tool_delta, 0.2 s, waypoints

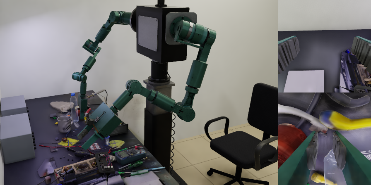R -429 880 1890, -12 99 -3, 33 1 -94, 22. L -221 557 969, -70 65 -31, -40 1 92, 80. Base. Camera 900, 0 34 94, 100 0 0

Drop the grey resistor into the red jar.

R499502500500500500501 B500500500
